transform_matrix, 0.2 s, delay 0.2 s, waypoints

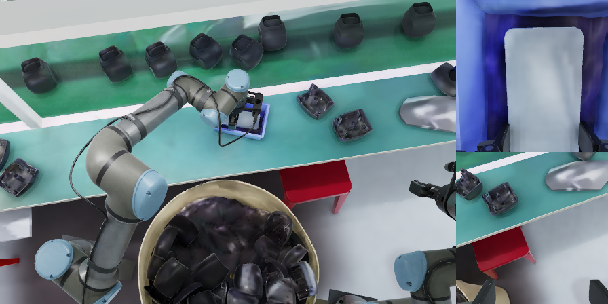R 375 -536 416, 46 0 -89, 0 -100 0, 87. L 628 42 35, 0 0 -100, -100 -3 0, 66. Camera 27 -50 1485, 30 6 -95, 19 -98 0
right matrix: 0.889 0.003 0.458 0.375 0.004 -1.000 -0.003 -0.536 0.458 0.004 -0.889 0.416; gripper: 0.087
left matrix: 0.030 -1.000 -0.002 0.628 -1.000 -0.030 0.002 0.042 -0.002 0.002 -1.000 0.035; gripper: 0.066

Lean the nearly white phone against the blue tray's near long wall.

left matrix: 0.033 -0.999 0.004 0.628 -0.999 -0.033 0.001 0.042 -0.001 -0.004 -1.000 0.100; gripper: 0.050
